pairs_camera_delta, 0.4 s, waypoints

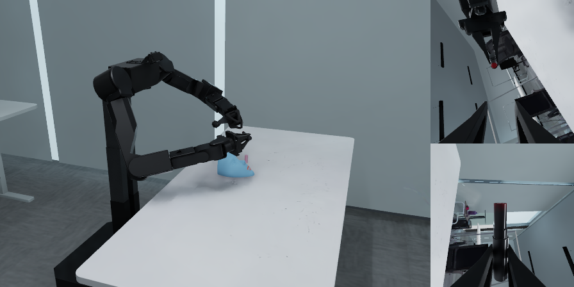R 142 -29 1819, 83 -34 43, -17 -91 -39, 15. L 112 -90 1960, 32 46 -82, 31 77 56, 32. Camera 814, 0 -94 -34

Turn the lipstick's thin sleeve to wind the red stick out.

R: position x=+0 y=+0 z=+0 rotation rx=+0.0 ry=-0.1 rz=-0.1 grip=-15 | L: position x=+0 y=+30 z=-58 rotation rx=+0.1 ry=+12.4 rz=-24.5 grip=-1
